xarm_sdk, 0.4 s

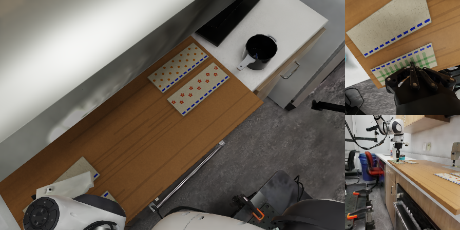R 492 301 61, 0 0 -100, -39 -92 0, 0. Camera 325 141 907, 28 -26 -93, -68 -73 0
arm.set_servo_cartesian([491.9, 300.8, 61.3, 179.9, -0.1, -23.1])
arm.set_gripper_position(4)

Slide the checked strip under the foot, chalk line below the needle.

arm.set_servo_cartesian([491.6, 230.6, 43.6, 179.8, 0.2, -24.2])
arm.set_gripper_position(0)
